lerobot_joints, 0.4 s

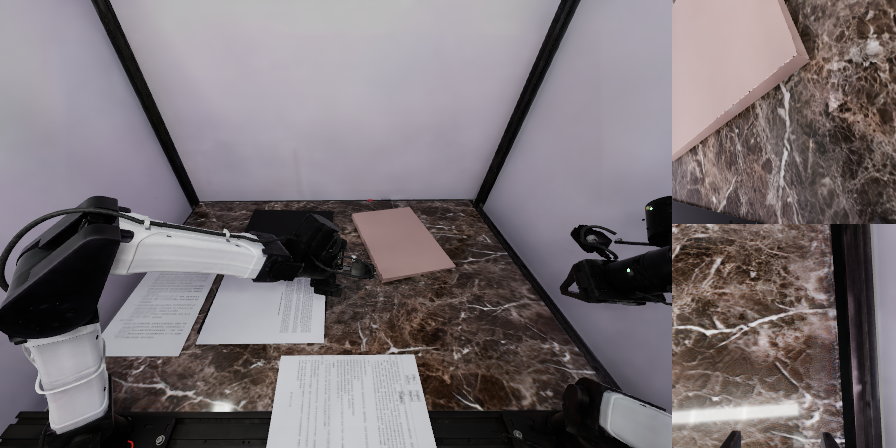R joints -23 54 53 -66 -9 -19, 198 -468 168, 41 -3 -91, -9 -100 0, 38. L joints -54 112 74 -5 -6 58, 323 -14 89, 50 -52 -69, -76 12 -64, 84. Camera -87 1 582, 76 0 -64, 0 -100 -1
{"right_j1.pos": -23.4, "right_j2.pos": 54.0, "right_j3.pos": 53.1, "right_j4.pos": -65.9, "right_j5.pos": -8.6, "right_j6.pos": -19.2, "right_grip.pos": 39, "left_j1.pos": -54.3, "left_j2.pos": 111.9, "left_j3.pos": 74.3, "left_j4.pos": -4.7, "left_j5.pos": -6.2, "left_j6.pos": 57.7, "left_grip.pos": 87}

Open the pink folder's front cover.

{"right_j1.pos": -23.4, "right_j2.pos": 54.0, "right_j3.pos": 53.1, "right_j4.pos": -65.9, "right_j5.pos": -8.6, "right_j6.pos": -19.2, "right_grip.pos": 40, "left_j1.pos": -67.8, "left_j2.pos": 138.2, "left_j3.pos": 109.1, "left_j4.pos": -1.7, "left_j5.pos": -36.8, "left_j6.pos": 64.3, "left_grip.pos": 88}
